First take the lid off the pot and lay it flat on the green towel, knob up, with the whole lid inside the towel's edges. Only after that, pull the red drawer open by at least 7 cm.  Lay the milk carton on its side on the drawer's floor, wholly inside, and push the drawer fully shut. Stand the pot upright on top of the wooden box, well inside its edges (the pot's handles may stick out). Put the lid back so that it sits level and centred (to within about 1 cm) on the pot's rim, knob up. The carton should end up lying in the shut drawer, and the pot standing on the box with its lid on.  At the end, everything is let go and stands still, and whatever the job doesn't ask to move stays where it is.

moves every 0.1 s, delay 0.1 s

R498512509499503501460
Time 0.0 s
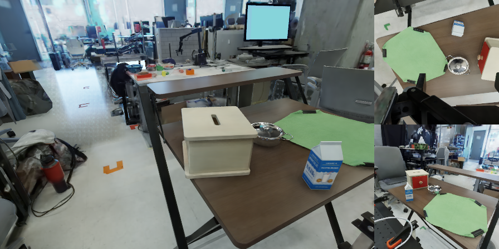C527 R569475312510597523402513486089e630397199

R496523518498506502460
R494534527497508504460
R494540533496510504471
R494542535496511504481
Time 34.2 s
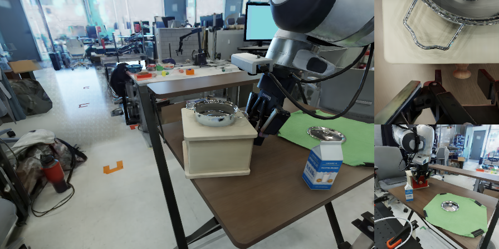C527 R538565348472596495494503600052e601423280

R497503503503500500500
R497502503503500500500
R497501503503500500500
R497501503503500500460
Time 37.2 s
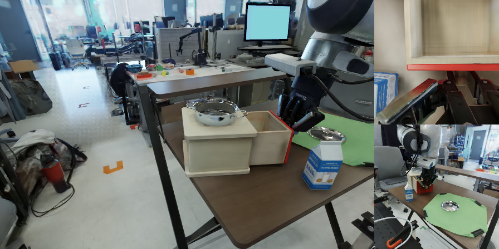C527 R560566351474597498495501600023e609420280

R509498497
R509498497
R509498497
R507498497
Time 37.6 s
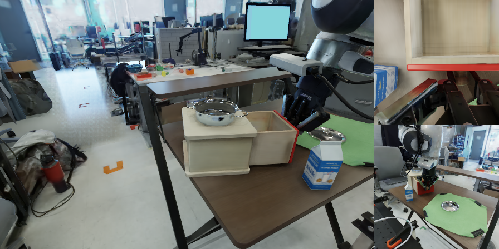C527 R563566351474597498495501600023e610419280

R504498497
R502498497
R500497497
R499497496
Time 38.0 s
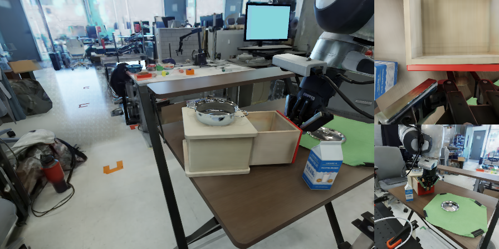C527 R564566351474597498495501600023e611419280

R499497497
R498497497
R498497497
R498497497
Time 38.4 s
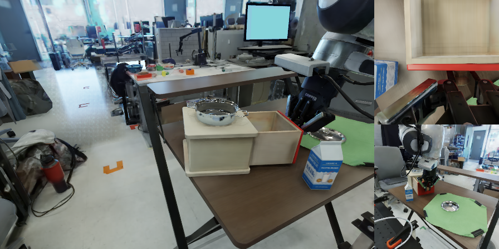C527 R565566351473596498495500600023e612419280

R498497497
R498498498
R499498498
R499498499
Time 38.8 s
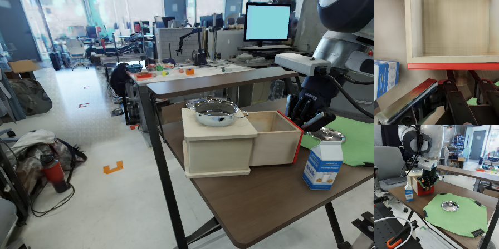C527 R564566351473596498494500600023e613419280

hold
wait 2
R499499500500500500523
R499499500500500500523
R499499500500500500523
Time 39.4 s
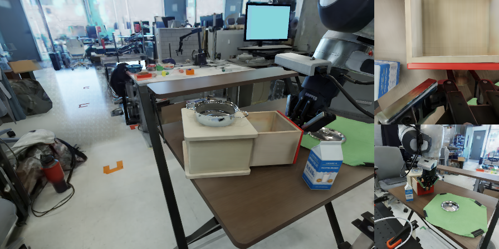C527 R564566350473596498494500600031e613419280

R500500500500500500515
R501501500499500500505
R502503500
R502503501
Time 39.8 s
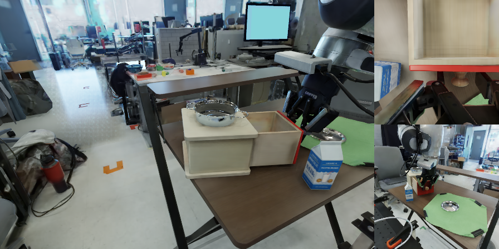C527 R564565350472596498493500600046e613418279

R502502502
R502502502
R502502503
R502502503
R501502503
R502496503500501501500
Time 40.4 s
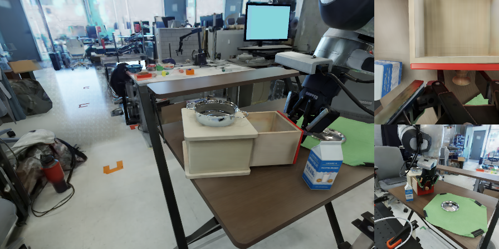C527 R564565350473596498494501600046e613418279

R503491502
R507480503500501504500
R510470502500501506500
R517457494500501511524
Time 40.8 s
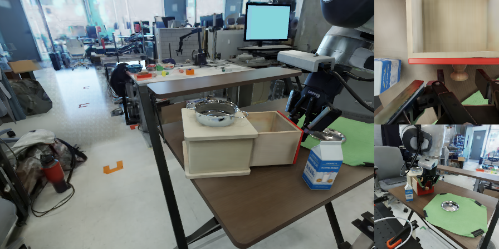C527 R566563351470595498495501600046e615416278

R523447484500502515524
R526451470500502518521
R528458460500503519511
R525470458500502516500
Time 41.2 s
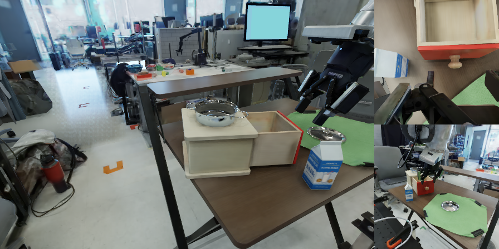C527 R571550348452588499498501600070e624410272

R524479454500502516500
R523484453501503518500
R520488459501503515500
R522494460501503515500
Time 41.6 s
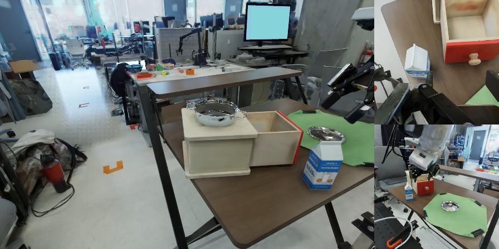C527 R577545336435576500501500600070e630405264

R520497463501503514500
R518499465500503513500
R515500472500502509500
R510505480500502506500
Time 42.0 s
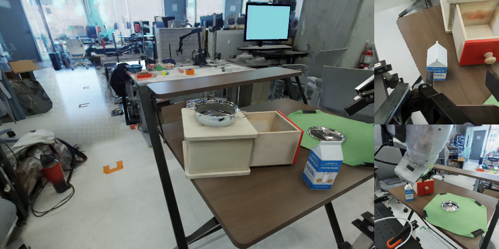C527 R582545327424565502503500600070e633403261

R505509486500501504500
R502512489499501504500
R502514490499501503500
R503515492498502503500
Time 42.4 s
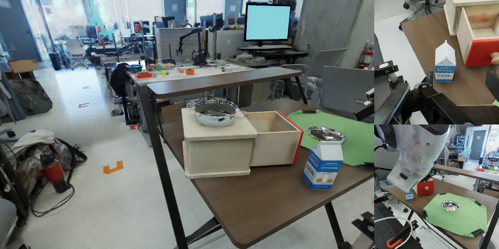C527 R582546325421561504503498600070e636404262

R503515493498502503500
R503515493498502503500
R503515494498501503500
R503512495
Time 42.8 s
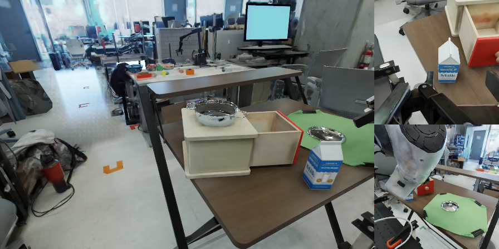C527 R582549323419558504504499600070e637406265

R503509498
R503507500
R503505501
R503504501
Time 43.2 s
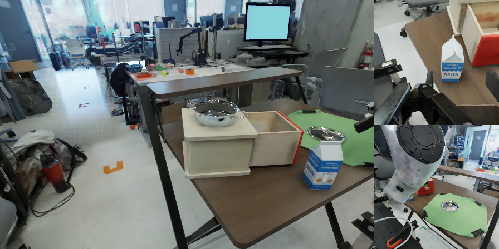C527 R582550322418557504504499600070e639407267

R503504501
R503504501
R503504501
R502503500
R502502500
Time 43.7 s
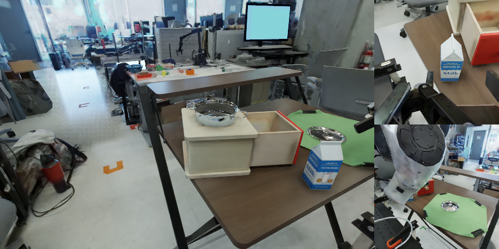C527 R582551322418557504505500600070e639408267

hold
hold
hold
R493508499
R485515499500498499500
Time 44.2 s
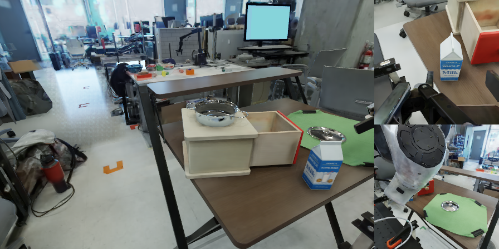C527 R582551322418557504505500600070e639408269

R477520500
R471523500
R469522501
R470521501
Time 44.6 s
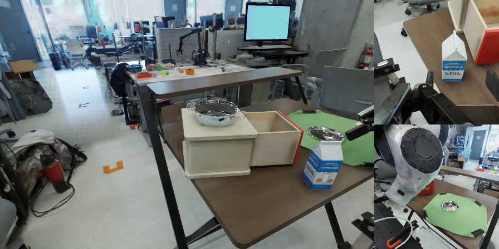C527 R577556322418557503504502600070e639411273

R474518502
R478515502
R481512502
R484510502
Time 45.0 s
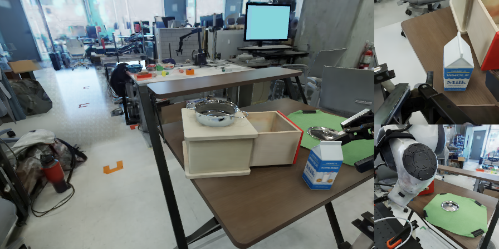C527 R571561322418557502504502600070e639415278

R487508501
R489506501
R491504500
R493503500
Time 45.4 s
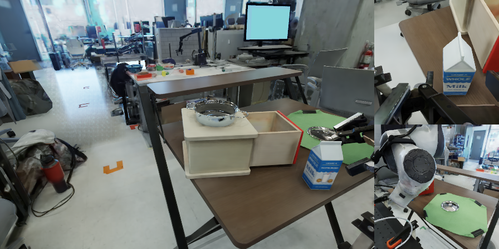C527 R569563323418557502504502600070e639417280

R494502499
R494501499
R494501499502499499460
R495501499501498499460
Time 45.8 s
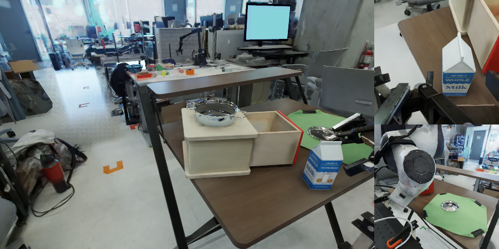C527 R568563323418557503504501600067e638417280

R497501499501499500460
R499501500501499500460
R500501500500500500460
R501501500500500500462
